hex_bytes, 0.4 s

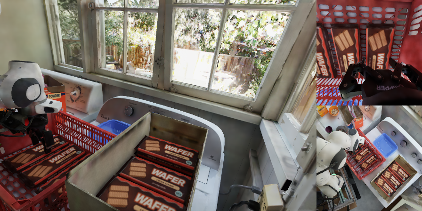R -428 454 516, 0 100 -1, -88 1 48, 88. Camera 482, 4 38 92, 99 -11 0

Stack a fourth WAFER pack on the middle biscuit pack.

80A80283A800800800002
